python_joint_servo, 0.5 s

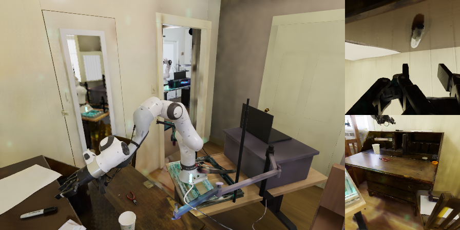R joints 16 21 12 -97 -84 154 94, 748 330 344, 87 -1 -49, 0 100 -1, 46. Camera 467 1097 940, -28 -90 -34, -95 30 0
arm.servo_j([0.271, 0.363, 0.204, -1.688, -1.470, 2.696, 1.643])
arm.gripper.move(0.046)

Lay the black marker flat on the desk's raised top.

arm.servo_j([0.271, 0.367, 0.205, -1.682, -1.470, 2.696, 1.643])
